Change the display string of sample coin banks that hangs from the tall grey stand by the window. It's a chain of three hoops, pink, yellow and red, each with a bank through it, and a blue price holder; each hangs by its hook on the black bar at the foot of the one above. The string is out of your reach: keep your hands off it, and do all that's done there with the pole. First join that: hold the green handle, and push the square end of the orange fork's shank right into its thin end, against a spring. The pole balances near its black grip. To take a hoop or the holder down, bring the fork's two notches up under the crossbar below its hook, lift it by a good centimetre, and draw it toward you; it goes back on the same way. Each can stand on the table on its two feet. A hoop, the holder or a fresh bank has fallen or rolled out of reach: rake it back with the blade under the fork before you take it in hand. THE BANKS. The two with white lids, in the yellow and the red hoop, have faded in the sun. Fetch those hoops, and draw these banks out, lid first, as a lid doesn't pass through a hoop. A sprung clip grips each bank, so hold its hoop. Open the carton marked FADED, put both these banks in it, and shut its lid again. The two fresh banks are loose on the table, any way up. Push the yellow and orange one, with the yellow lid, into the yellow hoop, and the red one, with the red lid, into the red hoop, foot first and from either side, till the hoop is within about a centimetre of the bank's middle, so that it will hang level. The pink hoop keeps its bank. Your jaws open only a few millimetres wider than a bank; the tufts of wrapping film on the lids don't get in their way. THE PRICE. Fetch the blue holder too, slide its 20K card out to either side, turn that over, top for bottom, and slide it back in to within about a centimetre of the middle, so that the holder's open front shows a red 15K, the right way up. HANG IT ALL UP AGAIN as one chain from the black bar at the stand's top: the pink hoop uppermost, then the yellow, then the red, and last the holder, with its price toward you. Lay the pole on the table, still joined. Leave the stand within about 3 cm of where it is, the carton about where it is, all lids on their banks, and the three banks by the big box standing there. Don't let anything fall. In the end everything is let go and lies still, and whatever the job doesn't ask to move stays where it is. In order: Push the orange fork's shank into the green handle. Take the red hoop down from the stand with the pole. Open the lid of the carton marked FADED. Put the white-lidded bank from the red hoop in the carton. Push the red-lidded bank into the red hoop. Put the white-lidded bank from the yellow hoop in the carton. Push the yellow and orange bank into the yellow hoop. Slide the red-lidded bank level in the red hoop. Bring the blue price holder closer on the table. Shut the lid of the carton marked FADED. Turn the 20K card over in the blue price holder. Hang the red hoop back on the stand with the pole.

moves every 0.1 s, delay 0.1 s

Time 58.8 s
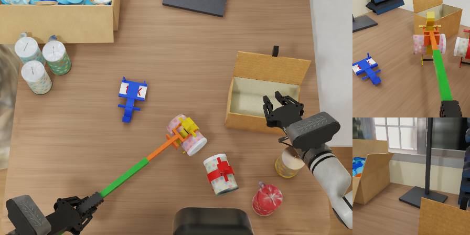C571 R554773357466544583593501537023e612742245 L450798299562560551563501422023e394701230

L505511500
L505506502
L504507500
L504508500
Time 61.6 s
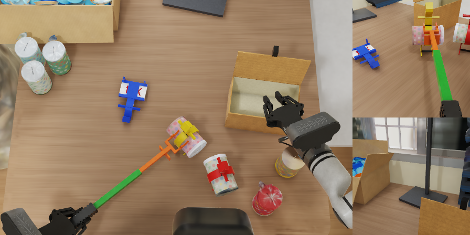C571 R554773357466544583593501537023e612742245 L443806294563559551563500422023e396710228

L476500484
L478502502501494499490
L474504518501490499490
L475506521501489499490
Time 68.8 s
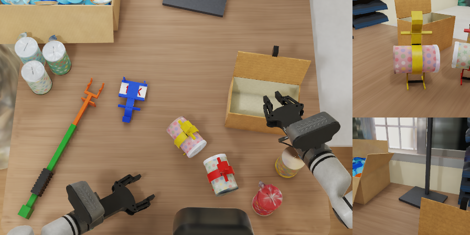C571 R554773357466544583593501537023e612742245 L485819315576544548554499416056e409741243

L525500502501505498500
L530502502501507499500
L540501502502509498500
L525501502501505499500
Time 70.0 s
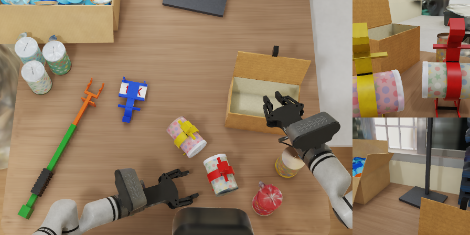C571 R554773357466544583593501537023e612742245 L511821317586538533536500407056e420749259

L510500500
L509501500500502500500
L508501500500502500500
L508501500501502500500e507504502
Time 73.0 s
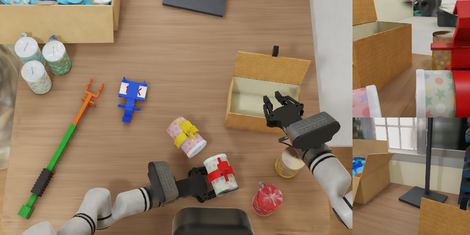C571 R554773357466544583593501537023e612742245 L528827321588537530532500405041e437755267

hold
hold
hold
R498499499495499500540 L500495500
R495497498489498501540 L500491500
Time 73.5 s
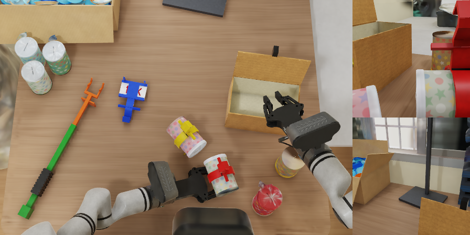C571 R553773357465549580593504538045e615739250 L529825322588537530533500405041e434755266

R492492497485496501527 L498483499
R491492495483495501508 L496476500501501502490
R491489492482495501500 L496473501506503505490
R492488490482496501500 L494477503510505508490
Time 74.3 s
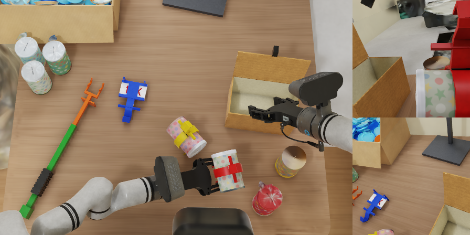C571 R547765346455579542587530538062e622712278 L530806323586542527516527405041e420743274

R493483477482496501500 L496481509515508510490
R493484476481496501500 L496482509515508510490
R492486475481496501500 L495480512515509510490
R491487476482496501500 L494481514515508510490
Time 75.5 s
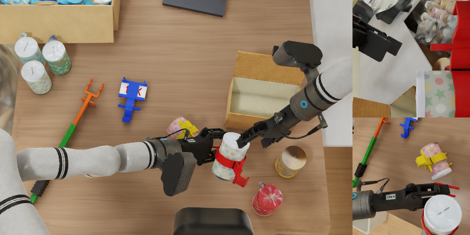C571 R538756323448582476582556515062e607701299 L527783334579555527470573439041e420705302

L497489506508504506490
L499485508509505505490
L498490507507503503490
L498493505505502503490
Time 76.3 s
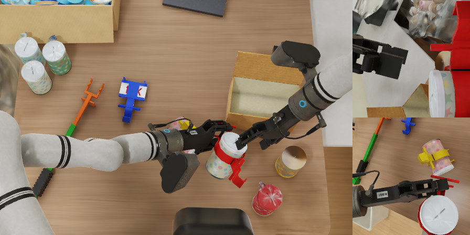C571 R538756323448582476582556516062e606701300 L527776336576558529458578454041e423694305

L498495503503501502490
L498498502
Le497504498
Le496504498
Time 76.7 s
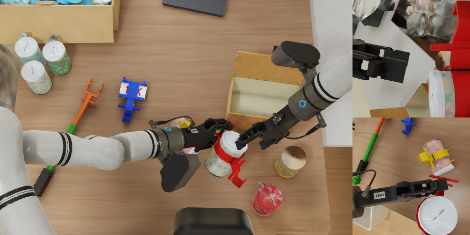C571 R538756323448582476582556516062e606701300 L527775337575558530456579458041e424692305

L498502500
L499501500
hold
hold
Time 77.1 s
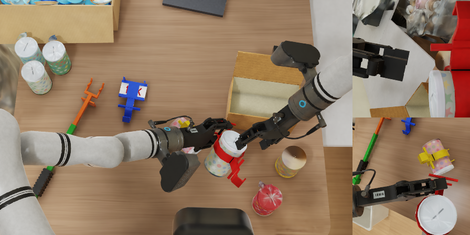C571 R538756323448582476582556516062e606701300 L526775337575559530456579457041e423693305

R495507498
R491514496500499499500
R488520496
R488521496500500498500
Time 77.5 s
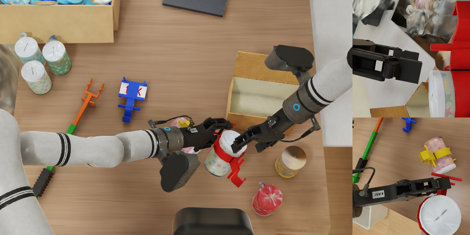C571 R534761322450583475582555517062e605703300 L526775337575559530456579457041e423693305

R492514497
R493510503
R493510507
R494507506
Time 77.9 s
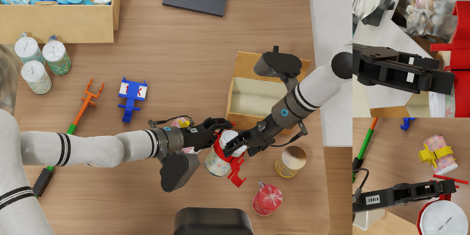C571 R531766322451583475583554516062e603705301 L526775337575559530456579457041e423693305

R496504507
R497503508
R497503507
R497502506
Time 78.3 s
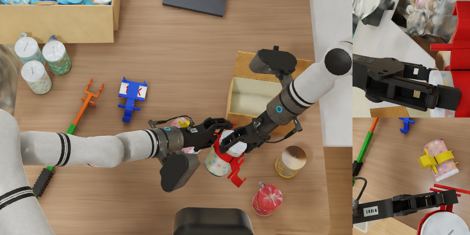C571 R530767324450583475582554516062e600706303 L526775337575559530456579457041e423693305

R498502506
R497502508
R497503510
R497503508501501499479 L502499498
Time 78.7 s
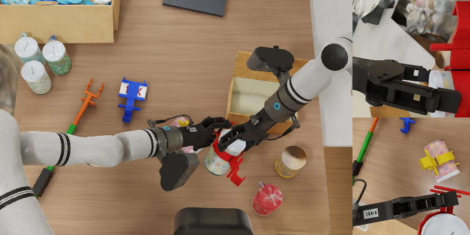C571 R529767325451583473582554517060e598706304 L526776338575559531456579456041e423693305

R498502507501501499479 L503499497
R499502506501501500483 L503498498
R499502506502501500484 L503498498
R499502506502501500484 L503498497
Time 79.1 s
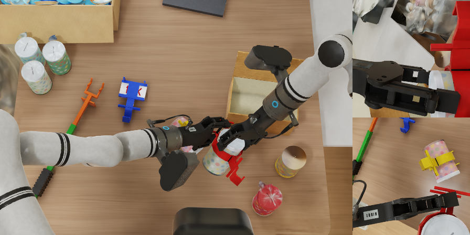C571 R529767325452583473583554517058e597706305 L526776338575559531456578456041e423693304

R499501506 L503498498
R499501507 L503498498
R499502507 L503498498
R499502506 L503498498
R499502506 L503499498
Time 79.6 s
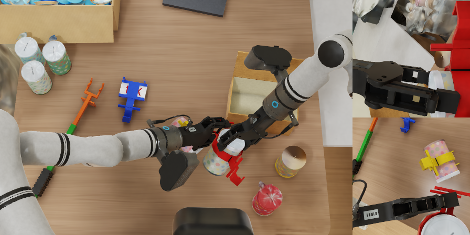C571 R529767326452583473583554517058e597705305 L526776338575559531456578456041e423693305

R499502506 L503499498
R499501506 L503498498
R499501506 L503498498
R499502507 L503498498
R499502507 L502499498
R499502506 L502499498
R499502506 L503499498
R499502506 L503498498
R502495510 L502498498
R505489514 L502499498
R508483518 L501500498
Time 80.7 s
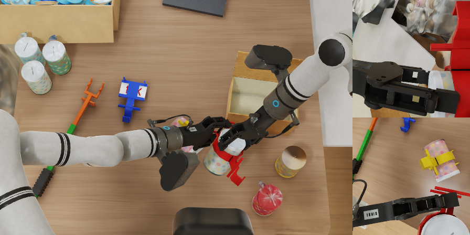C571 R530766326452583472583554517058e596704305 L527774339575558531457579457041e423693305

R509480519502502500490 L499504496
R509479519502502500490 L499504496
R509479518 L498505496
R510480518 L498504498
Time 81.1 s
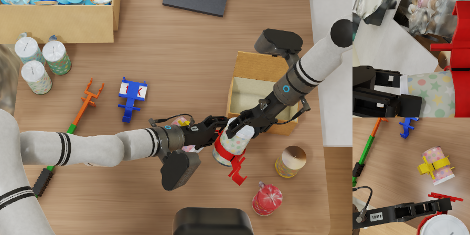C571 R534758331452583473583554517058e594698307 L527775338576558530456579457041e423693305

R510480517 L498502499
R510480515
R509481514 L499500503
R507486511 L499500504
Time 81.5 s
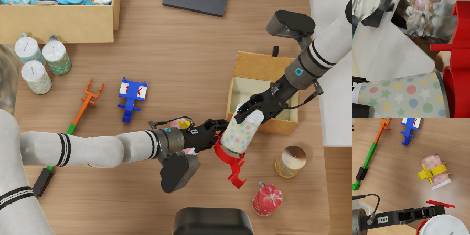C571 R539749338451583474583554517058e589692309 L527775336576559529456578456041e423693305

R505490507 L499500504
R503495502 L499500504
L499500502
hold
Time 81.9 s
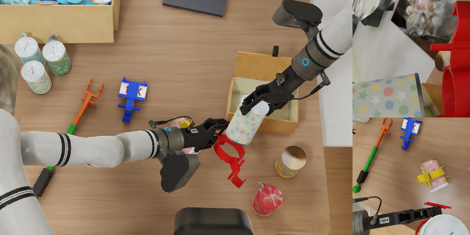C571 R540748339451584475583553517058e586689310 L527775337575559530456579457041e423693305

hold
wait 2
R504503507503501498490
R508506513506502496490
R513511523511504492490
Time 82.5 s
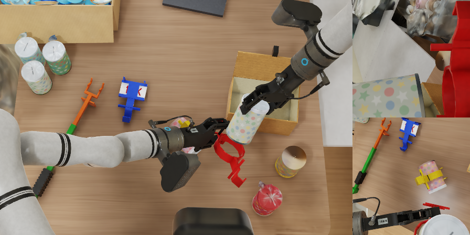C571 R541748341453586478584550518058e588689309 L527775337575559530456579457041e423693305

R517516528514505490490
R515519529515504489490
R513523528515505489490
R507524526515504490490
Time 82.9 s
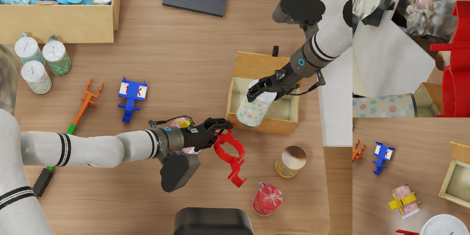C571 R545756352467594499592532521058e593690307 L527775337575559530456579457041e423693305

R506527525515504489490
R503527524515504489490
R501527523515503490490
R501530521513503491490
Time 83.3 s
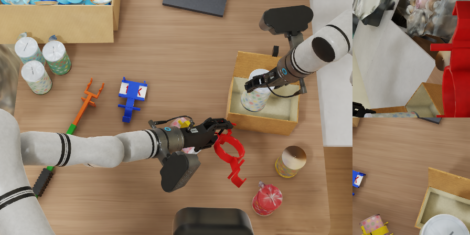C571 R547768363485596524597510520058e596694306 L527775337575559530456579457041e423693305

R501533519512503491490
R499522511507501494490e494517502
R498523503503500498490e497520500
R500531501
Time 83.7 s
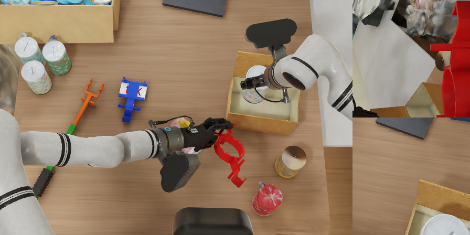C571 R547776367492594533598502518058e594700307 L527775337575559530456579457041e423693305

R501532498
R499531500
R499534501
R500526498
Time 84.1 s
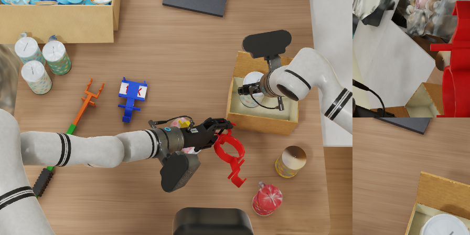C571 R548789367493594533598502518058e594707306 L527775337575559530456579457041e423693305

R499524498
R499526501
R501527498
R499521499
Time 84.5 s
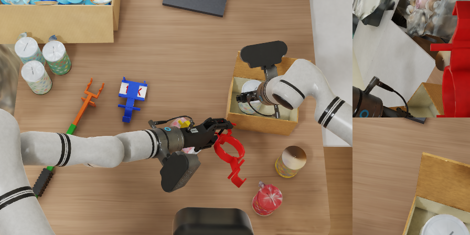C571 R548799367493594532598502517058e593712305 L527775337575559530456579457041e423693305

R499517500
R500515499
R500512500
R500510499
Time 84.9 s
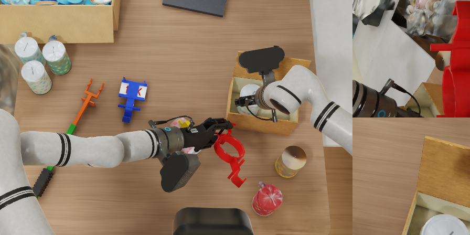C571 R547805367492594532598502518058e592716305 L527775337575559530456579457041e423693305

R500508499
R500508500
R500508500
R500509500
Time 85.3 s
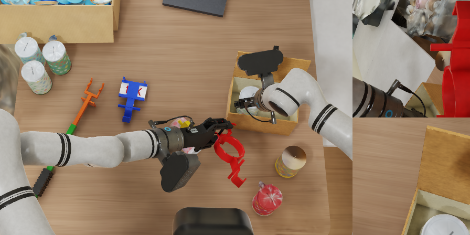C571 R547807367492594532598502518058e591717304 L527775337575559530456579457041e423693305

R500507500
R501504499
hold
hold
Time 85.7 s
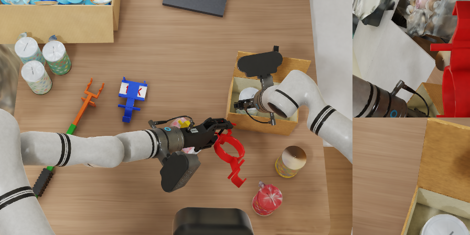C571 R547809367492594532598502518058e591718304 L527775337575559530456579457041e423693304

hold
hold
R500500500500500500514 L500505494499501498490
R500500500500500500506 L499510488498502496490
R500493500 L498520479496504494490
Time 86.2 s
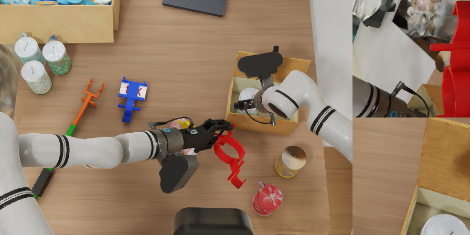C571 R547809367492594532598502518061e591717304 L527777334578556527458580457041e419702300

R500486500 L498524474494504492490
R500484501 L497525473494503493490
R499478501 L499524473494504493490
R499473500 L499524472494504492490
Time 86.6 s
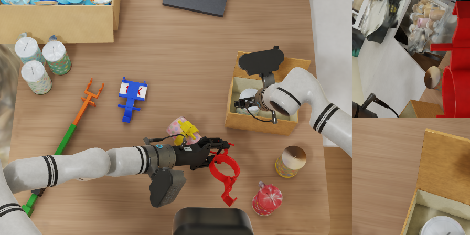C571 R548803366493594532598502518062e592715305 L526785326584550520463581455041e413718290

R499470502 L499526470493504491490
R501471496499500500500 L500525468492504491490
R502471491 L501524469492504491490
R502475491498500500500 L502519473494503492490
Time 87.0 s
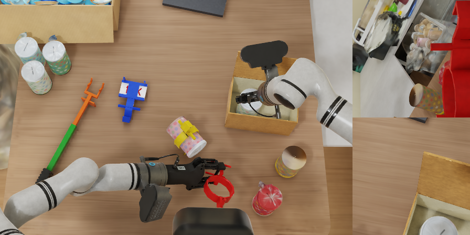C571 R548791364492595531598502518062e595709305 L524797313591541510469581450041e413736275

R504489481496501499500 L503511483496502494490
R504501470495501499500 L502506489497501495490
R506507464494501499500e509507494 L501505492497501496490
R509508464493501498500e509508494 L501504494
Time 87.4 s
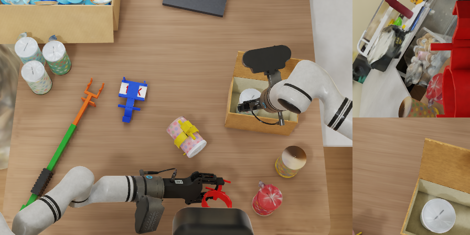C571 R549790354493597525598502517062e598707304 L524800308593536506472580447041e415742270

R507508465493501498500
R506508464493501499500
R505505475495501499500
R506506475495501498500
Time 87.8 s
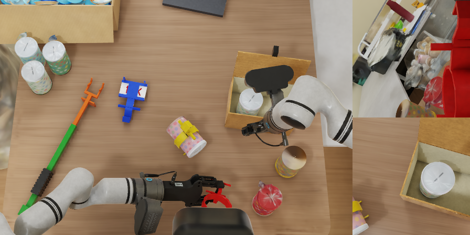C571 R551793340495599517599502516062e601710302 L525800308593535506473580447041e416743270

R505507469495501499500
R507508462493501498500
R507505475495501499500
R505505476495500499500
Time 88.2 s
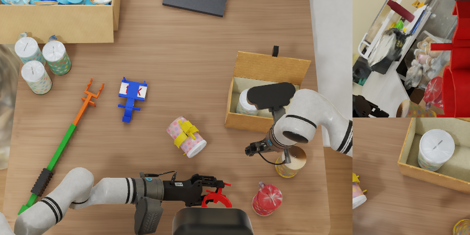C571 R552795329497599510599502515062e603711300 L525800308593535506473580447041e416743270

R506507469495501499500
R506508462493501498500
R506506475495501498500
R504505476495501499500e503509495
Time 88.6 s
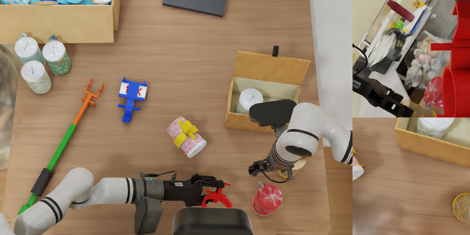C571 R554798317499600502599501514062e605713298 L525800308593535506473580447041e416743270

R504506471495501499500
R504506471495501499500
R504505477496500499500
R503503484497500499500
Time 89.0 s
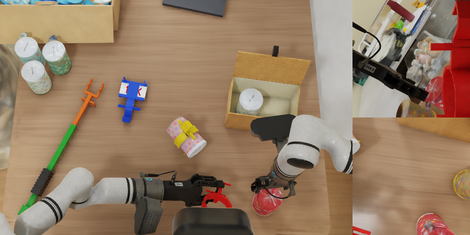C571 R555800308500600497599501513062e606715296 L525800308593535506473580447041e416743270

R502503486497500500500
R502503488497500500500
R502503488
R501501490498501499500
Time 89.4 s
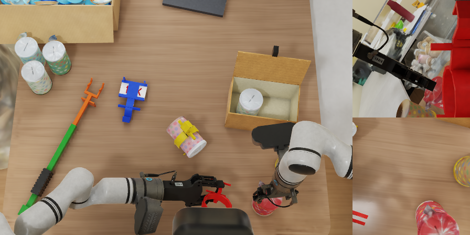C571 R556801303500600494599501513062e607716295 L525800308593535506473580447041e416743270

R501501491
R501502492
R501502492498500500500
R501501493
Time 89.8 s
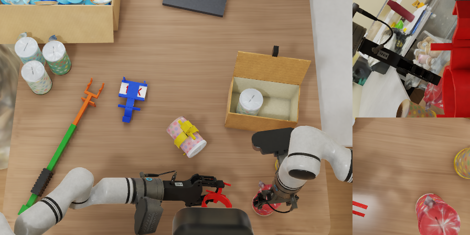C571 R557802300501600492599500512062e607717295 L525800308593535506473580447041e416743270

R501500496
R501500498
hold
hold
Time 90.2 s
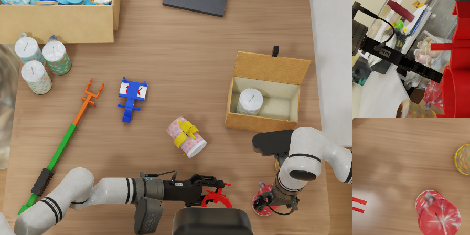C571 R557802299501600491599500512062e607719294 L525800308593535506473580447041e416743270

hold
R500510499
R500521498
R499527497
R498526497
R498519498
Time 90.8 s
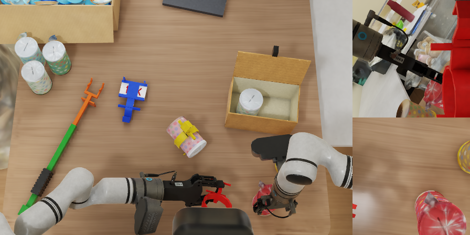C571 R557811298501600491599500512062e606722293 L525800308593535506473580447041e416743270

R497513503
R497510508
R497507506
R497503507
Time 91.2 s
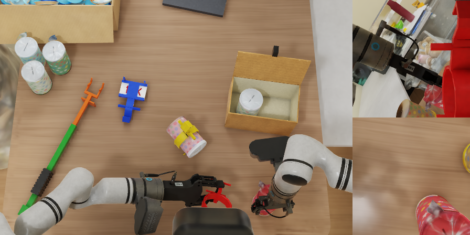C571 R557816300501600491599500511062e605724292 L525800308593535506473580447041e416743270

R497500509
R497499510
R496499507
R496499506
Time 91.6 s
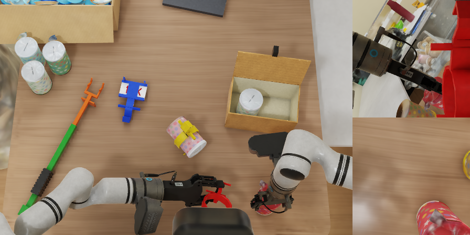C571 R557816302501600491599500511062e604724293 L525800308593535506473580447041e416743270

R496499507
R497500509
R497500506
R497499503500500501479
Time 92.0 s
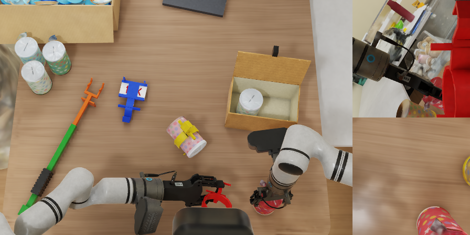C571 R556816305501600491599500511062e604724294 L525800308593535506473580447041e416743270

R497499501500499501479
R498500502501500501484
R498500501501500500484
R499500501500500500485
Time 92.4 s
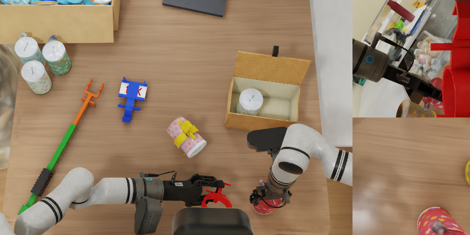C571 R556816305500600491599501512057e604724294 L525800308593535506473580447041e416743270

hold
hold
hold
hold
